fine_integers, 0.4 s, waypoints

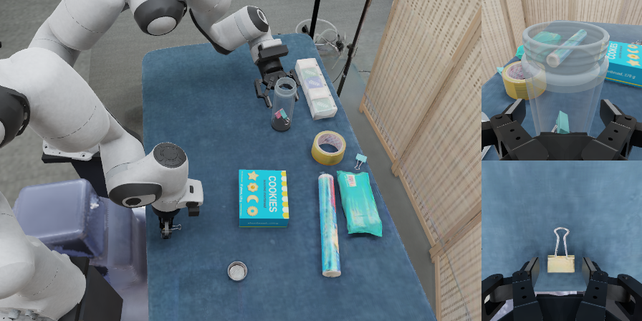R 264 -83 24, -19 -1 -98, 10 -100 0, 50. L 630 292 108, 29 -87 -40, -95 -32 1, 85. Camera 454 -563 999, 3 58 -82, 100 -4 0
26386,-8279,2438,31182,1506,-2949,5028,63022,29181,10798,17883,-12804,11558,8498

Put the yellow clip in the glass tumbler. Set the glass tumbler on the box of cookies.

26343,-8370,2343,31152,1512,-2966,5000,62927,29175,10620,17832,-12936,11575,8500
